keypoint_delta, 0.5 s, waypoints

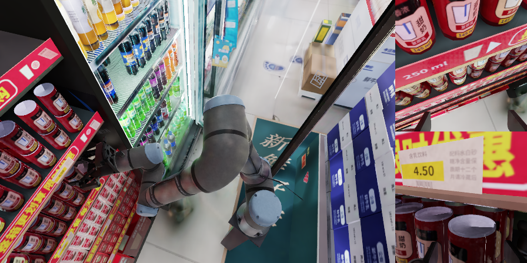R -446 685 283, -97 11 -21, -21 0 98, 77. L -453 581 -98, -38 88 30, 62 0 78, 88. Camera 1936, 0 83 56, 100 0 0

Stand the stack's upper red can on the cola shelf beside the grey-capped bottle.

R502498500491500540508500460
